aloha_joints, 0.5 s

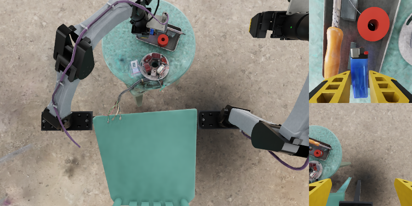R joints -12 76 98 -84 -6 -12, 271 -369 323, 48 1 -88, 2 -100 0, 93. L joints -39 140 122 -64 11 60, 376 -8 50, -1 -23 -97, -99 16 -3, 24. Camera 12 -22 854, 7 -2 -100, -1 -100 2
[-0.673, 2.436, 2.127, -1.123, 0.186, 1.047, 0.26, -0.209, 1.332, 1.716, -1.468, -0.111, -0.202, 1.00]

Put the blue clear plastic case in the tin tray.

[-0.667, 2.460, 2.160, -1.166, 0.247, 1.107, 0.20, -0.209, 1.332, 1.716, -1.468, -0.111, -0.202, 1.00]
